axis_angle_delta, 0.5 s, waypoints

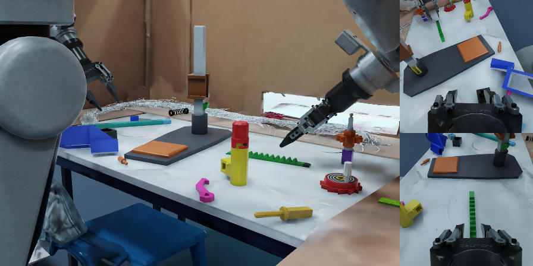R 469 -236 48, -16 69 -71, 98 22 0, 34. L 330 199 94, 13 -68 -72, -96 9 -25, 53. Camera -270 -672 272, 71 66 -24, 68 -73 1

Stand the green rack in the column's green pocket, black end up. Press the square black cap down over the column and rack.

right position: 0.0 0.0 0.0; rotation: 0.16 -0.62 -0.77 0.2; gripper: 3.4
left position: -2.2 3.2 -5.0; rotation: -0.75 0.64 0.16 23.9; gripper: 5.4
